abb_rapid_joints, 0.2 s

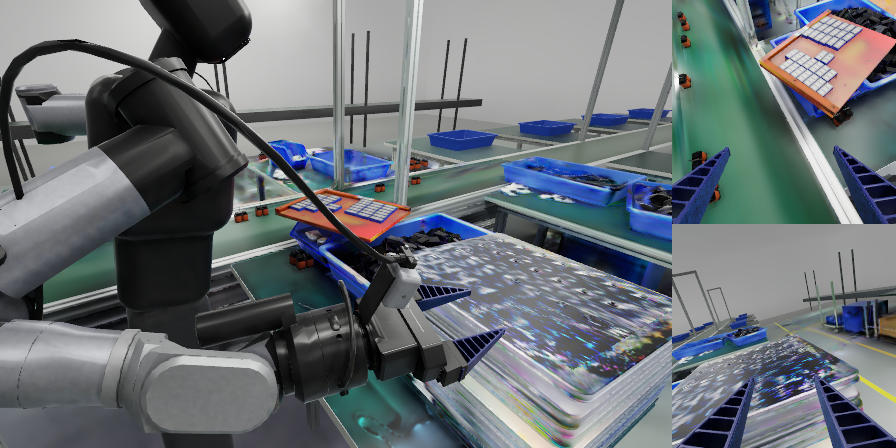R joints 55 -22 -27 -130 -21 -19 -54, 247 -495 292, 95 -28 12, -25 -95 -20, 62. L joints 65 51 70 -130 125 53 137, 243 418 312, 74 -30 -60, -41 -91 -4, 103. Camera -85 -690 556, 50 77 -40, 84 -54 0
T_ROB_R: MoveAbsJ [55.2,-22.0,-26.9,-130.1,-21.4,-19.0,-54.0], vmax, fine, tool0;
T_ROB_R: g_MoveTo 61.9;
T_ROB_L: MoveAbsJ [65.3,50.7,70.3,-130.1,124.5,53.1,137.5], vmax, fine, tool0;
T_ROB_L: g_MoveTo 103.4;

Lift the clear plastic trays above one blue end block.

T_ROB_R: MoveAbsJ [60.0,-25.7,-23.5,-123.5,-19.7,-30.8,-51.5], vmax, fine, tool0;
T_ROB_R: g_MoveTo 61.6;
